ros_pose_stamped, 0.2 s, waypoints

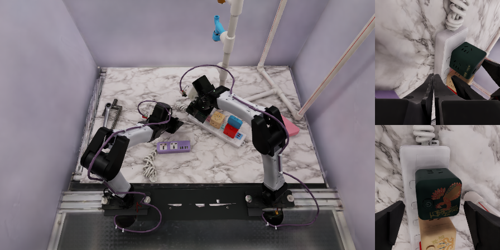R 404 -40 87, 39 25 -88, 81 -54 21, 86. L 348 78 71, 61 -36 -71, 61 -36 71, 0. Camera -168 44 968, 49 0 -87, -1 -100 0
right_pose: {position: {x: 0.4037, y: -0.0398, z: 0.0865}, orientation: {x: -0.845, y: -0.477, z: -0.240, w: 0.013}}
right_gripper: {position: 0.0857}
left_pose: {position: {x: 0.3480, y: 0.0776, z: 0.0714}, orientation: {x: 0.801, y: 0.461, z: 0.190, w: 0.331}}
left_gripper: {position: 0.0000}

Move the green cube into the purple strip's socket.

right_pose: {position: {x: 0.3978, y: -0.0291, z: 0.0739}, orientation: {x: -0.843, y: -0.480, z: -0.239, w: 0.030}}
right_gripper: {position: 0.0822}
left_pose: {position: {x: 0.3485, y: 0.0794, z: 0.0694}, orientation: {x: 0.801, y: 0.463, z: 0.191, w: 0.327}}
